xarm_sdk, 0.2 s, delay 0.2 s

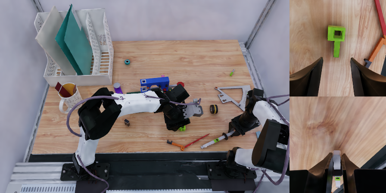R 160 -347 26, 4 -8 -100, -92 -39 0, 12. L 194 -86 50, -2 -50 -86, -100 -7 6, 42. Camera -200 51 920, 53 0 -85, -1 -100 -1
right.set_servo_cartesian([160.4, -346.5, 25.6, -179.8, -5.3, -67.2])
right.set_gripper_position(122)
left.set_servo_cartesian([193.8, -86.0, 49.9, 175.8, -29.9, -84.1])
left.set_gripper_position(428)

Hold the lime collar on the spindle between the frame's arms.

right.set_servo_cartesian([160.5, -346.6, 25.7, -179.8, -5.3, -67.1])
right.set_gripper_position(0)
left.set_servo_cartesian([198.3, -81.7, 79.3, 173.8, -52.2, -83.0])
